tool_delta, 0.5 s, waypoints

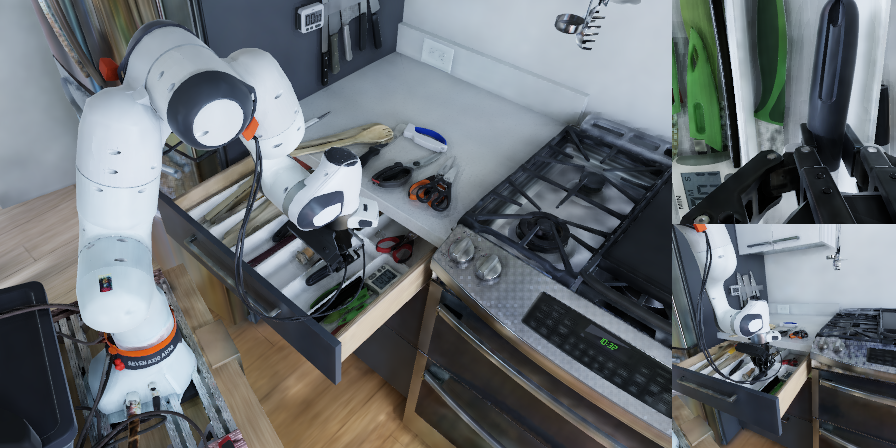R 1 976 835, -3 100 4, -68 -5 73, 24. Camera 873, 0 71 71, 100 0 0

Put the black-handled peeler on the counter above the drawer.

R491540358500501500476
